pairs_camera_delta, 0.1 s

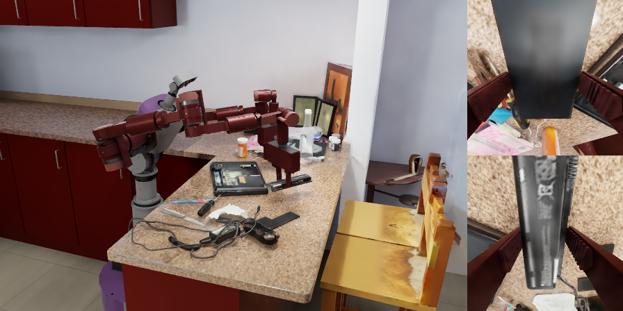R 207 111 1750, 7 92 38, 52 29 -80, 51. L 190 -2 2082, 0 94 35, -78 22 -59, 80. Camera 778, 0 -94 -34

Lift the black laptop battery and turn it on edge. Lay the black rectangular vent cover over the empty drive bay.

R: position x=-14 y=-30 z=-19 rotation rx=+1.0 ry=-0.5 rz=-0.7 grip=-41 | L: position x=-28 y=-1 z=-27 rotation rx=-0.1 ry=+7.1 rz=+2.6 grip=-41
